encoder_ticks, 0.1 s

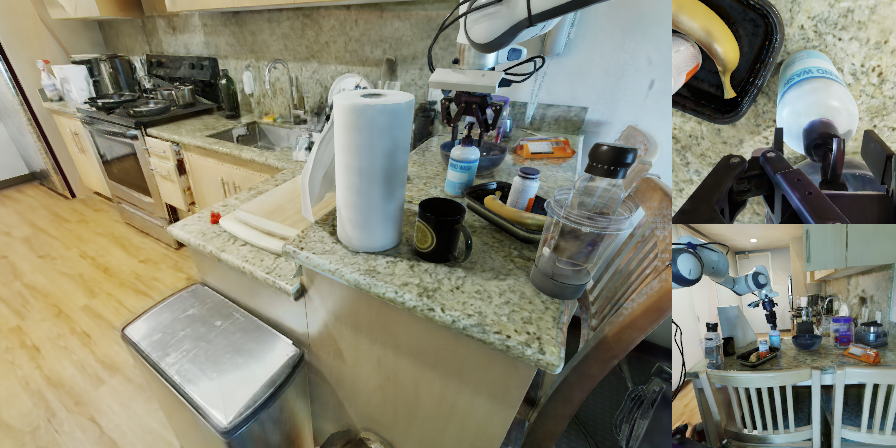R joints -8 25 1 -81 -10 109 73, 693 -123 141, 3 -16 -99, 98 20 -1, 60. Camera 266 594 381, 69 -51 -52, -60 -80 -2
1956,2334,2064,1126,1934,3290,2880,60

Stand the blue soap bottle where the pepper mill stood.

1957,2324,2063,1112,1931,3297,2884,18
